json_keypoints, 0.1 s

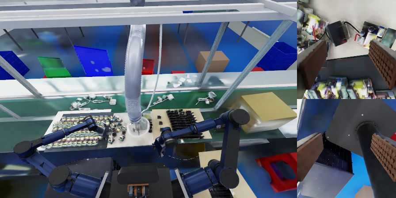R 208 -103 179, -10 16 -98, -86 -50 0, 60. L 416 328 89, 24 -11 -96, -93 25 -26, 53. Camera -82 -44 1189, 65 -1 -76, -4 -100 -2
{"right": {"points": [220.3, -122.4, 297.1, 242.8, -83.0, 179.1, 174.1, -123.2, 179.5]}, "left": {"points": [387.4, 341.1, 204.8, 382.2, 336.9, 79.6, 450.4, 319.0, 98.7]}}

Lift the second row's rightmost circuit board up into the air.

{"right": {"points": [221.9, -121.7, 297.8, 245.2, -81.8, 179.9, 175.4, -122.3, 180.1]}, "left": {"points": [409.5, 439.9, 183.4, 402.2, 438.3, 58.1, 474.0, 444.7, 75.7]}}
